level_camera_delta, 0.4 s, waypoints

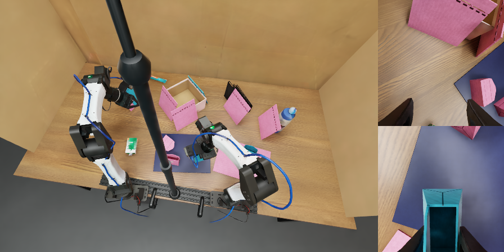R 70 903 315, -20 98 -5, -31 -1 95, 29. L -258 785 537, 52 82 23, 75 -31 -58, 47. Camera 1003, 1 89 46, 100 -1 0

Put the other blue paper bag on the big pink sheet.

R636508471499557500490 L500500500500500500499
